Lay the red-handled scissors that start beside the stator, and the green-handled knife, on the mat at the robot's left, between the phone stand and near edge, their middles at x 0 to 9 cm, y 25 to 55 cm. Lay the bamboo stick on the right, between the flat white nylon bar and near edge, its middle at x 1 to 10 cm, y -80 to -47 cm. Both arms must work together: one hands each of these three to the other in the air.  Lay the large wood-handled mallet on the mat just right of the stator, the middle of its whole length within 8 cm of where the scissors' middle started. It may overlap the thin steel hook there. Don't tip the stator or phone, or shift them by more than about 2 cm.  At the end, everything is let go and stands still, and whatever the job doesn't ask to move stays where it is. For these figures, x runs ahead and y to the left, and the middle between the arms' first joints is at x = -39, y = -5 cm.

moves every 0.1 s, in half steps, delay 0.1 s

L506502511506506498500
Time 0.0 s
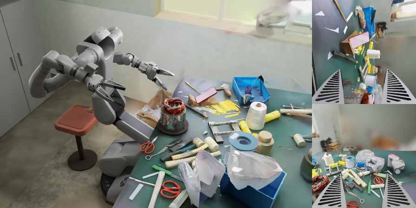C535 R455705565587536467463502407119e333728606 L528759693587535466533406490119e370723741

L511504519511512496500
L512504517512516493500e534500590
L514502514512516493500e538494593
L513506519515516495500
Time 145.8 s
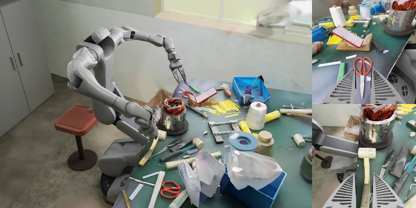C535 R495779572509584554594511469048e410676539 L552787743532565431408505462043e445697794

hold
hold
hold
hold
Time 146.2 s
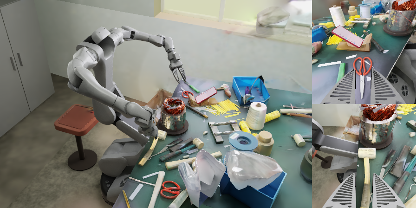C535 R495779572509584554594511469048e410676539 L552787743532565431408505462043e445697794

hold
hold
hold
hold
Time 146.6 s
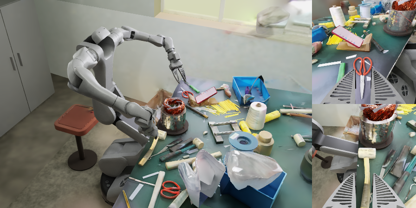C535 R495779572509584554594511469048e410676539 L552787743532565431408505462043e445697794

done
